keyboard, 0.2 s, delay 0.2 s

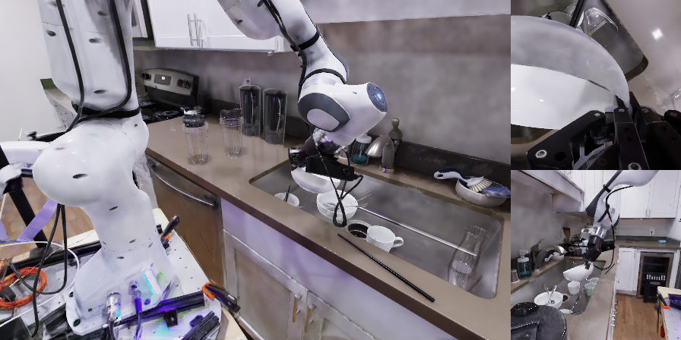R 121 363 702, -38 75 55, -93 -33 -19, 5. Camera 480, -1 47 88, 100 1 0

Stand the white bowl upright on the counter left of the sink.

> a26 f2 w13 i2 q5 l2 x5
